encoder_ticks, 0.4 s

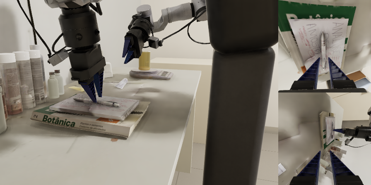R joints -19 -58 20 -88 -116 70 88, 328 -170 143, -2 83 -55, 0 55 83, 30. L joints -45 46 -49 -104 65 79 35, 316 98 66, 0 -26 -97, -4 -97 26, 29. Camera 15 656 244, 29 -92 -26, -95 -30 0
1837,1393,2277,1052,726,2840,3047,30,1541,2575,1491,862,2783,2945,2452,29

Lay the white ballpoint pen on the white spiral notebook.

1837,1393,2277,1052,726,2840,3047,31,1505,2658,1565,760,2879,3022,2415,30
